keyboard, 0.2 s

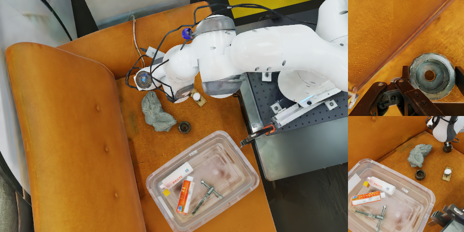R -40 1475 512, 19 90 38, 89 0 -45, 60. Camera 1499, 0 98 21, 100 0 0

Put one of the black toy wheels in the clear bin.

> a3 r38 s20 x40
